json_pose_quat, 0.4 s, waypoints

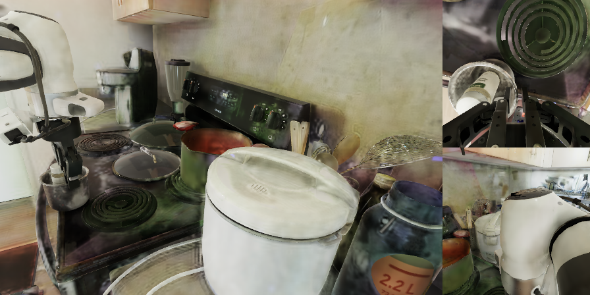R 311 179 75, 0 0 -100, 27 -96 0, 19. Camera 352 -399 392, 50 77 -39, 85 -52 8
{"arm": {"position": [0.311, 0.179, 0.075], "rotation": [0.002, -0.991, -0.136, -0.001], "gripper": 0.019}}

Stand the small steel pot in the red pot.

{"arm": {"position": [0.309, 0.179, 0.068], "rotation": [0.001, -0.991, -0.137, -0.003], "gripper": 0.020}}
